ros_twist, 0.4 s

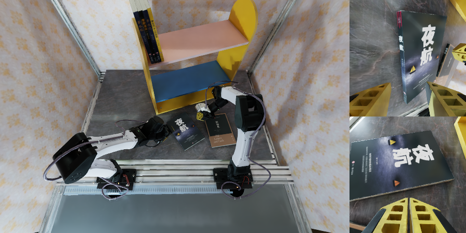R 321 -148 51, -26 69 -68, 94 33 -1, 0. L 216 32 62, 36 -56 -75, 38 -65 66, 45. Camera -112 1 854, 48 0 -87, -1 -100 0

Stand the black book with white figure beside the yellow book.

right_twist: {linear: {x: 0.000, y: 0.000, z: 0.000}, angular: {x: 0.00, y: 0.00, z: 0.00}}
right_gripper: {position: 0.000}
left_twist: {linear: {x: -0.001, y: 0.000, z: -0.001}, angular: {x: 0.00, y: 0.00, z: -0.01}}
left_gripper: {position: 0.045}
